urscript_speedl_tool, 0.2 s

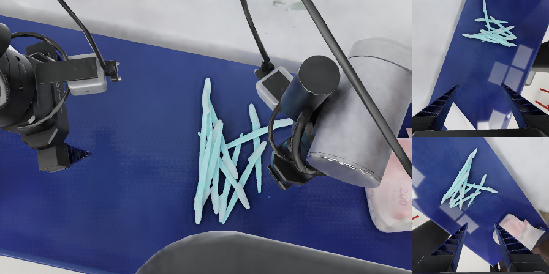R 136 742 162, -7 99 11, 81 -1 59, 65. L -174 736 218, 40 91 7, 18 0 -98, 102. Camera 879, 0 97 25, 100 0 0

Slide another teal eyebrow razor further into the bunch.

speedl(in_tool([-0.001, -0.118, 0.067, -0.01, 0.00, 0.06]), a=5) # right
rq_move(96) # right
speedl(in_tool([0.000, 0.000, 0.000, 0.00, 0.00, 0.00]), a=5) # left
rq_move(0) # left
